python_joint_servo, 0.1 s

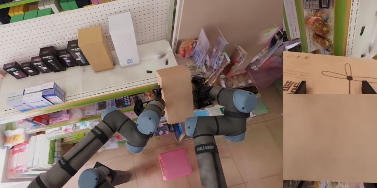R joints -64 -99 -89 -45 113 -100, 627 -27 105, 33 60 -73, 60 46 65, 88. L joints -104 -81 -109 -38 105 -128, 532 99 101, 70 9 -71, 61 45 65, 88. Camera 190 -21 868, 37 26 -89, 43 -90 -9
right.servo_j([-1.123, -1.729, -1.549, -0.783, 1.981, -1.743])
right.gripper.move(0.088)
left.servo_j([-1.821, -1.408, -1.906, -0.657, 1.833, -2.235])
left.gripper.move(0.088)

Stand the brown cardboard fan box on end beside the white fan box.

right.servo_j([-1.112, -1.754, -1.467, -0.842, 1.986, -1.739])
left.servo_j([-1.795, -1.417, -1.839, -0.707, 1.810, -2.220])
